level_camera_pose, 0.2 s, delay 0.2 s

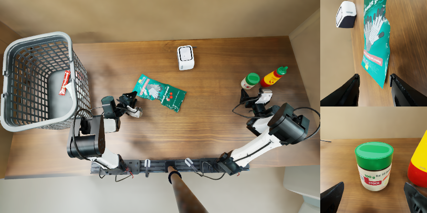R 497 859 353, -5 19 98, 100 1 5, 98. L -153 862 321, 54 45 71, -15 88 -45, 45. Camera 905, -1 96 29, 100 2 0
R624715338495519598600501505098 L462715330554545571485588455045

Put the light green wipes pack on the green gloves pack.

R624715338495519598600502505098 L452700327544547576506583445045
